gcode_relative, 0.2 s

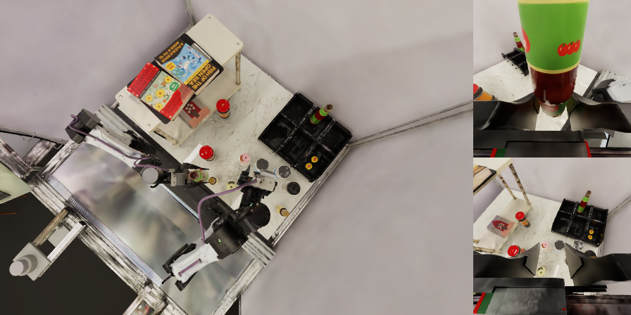R 271 -269 379, 86 36 -36, 37 -93 -4, 57. L 131 -125 241, 65 -76 -1, -76 -65 -2, 48. Camera 200 -243 1024, 9 9 -99, 64 -77 -1

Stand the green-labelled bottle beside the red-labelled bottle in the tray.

T1 G91 G1 X-34.9 Y31.7 Z25.6 A1.4 B-4.9 C3.8 S57.5
T2 G91 G1 X0.0 Y0.0 Z0.0 A0.0 B0.0 C0.0 S32.3
